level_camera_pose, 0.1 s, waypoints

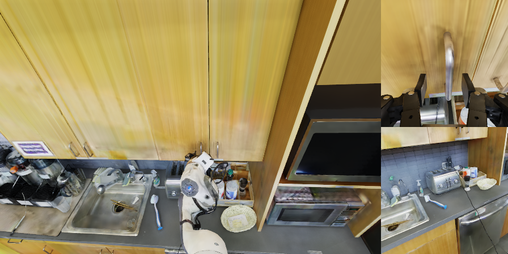R 2 724 693, 14 42 90, 99 1 -16, 47. Camera 1286, -4 61 79, 100 7 0
R501681423514542590599501484047

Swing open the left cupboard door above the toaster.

R501681424515541590599500484048
